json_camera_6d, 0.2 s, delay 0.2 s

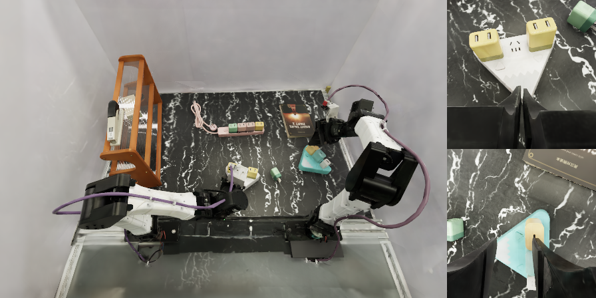R 385 -36 848, -44 0 90, 87 -24 42, 44. L 50 140 782, 40 -44 81, 90 38 -24, 0. Camera 845, -3 -51 -86
{"right": {"position": [0.385, -0.036, 0.848], "rotation": [-0.215, -0.971, -0.107, 0.874, -0.241, 0.423], "gripper": 0.044}, "left": {"position": [0.050, 0.140, 0.782], "rotation": [0.198, -0.818, -0.540, 0.895, 0.375, -0.241], "gripper": 0.000}}

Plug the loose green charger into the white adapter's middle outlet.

{"right": {"position": [0.289, 0.002, 0.819], "rotation": [-0.296, -0.855, 0.425, 0.896, -0.095, 0.434], "gripper": 0.045}, "left": {"position": [0.051, 0.141, 0.783], "rotation": [0.187, -0.821, -0.540, 0.896, 0.367, -0.248], "gripper": 0.001}}
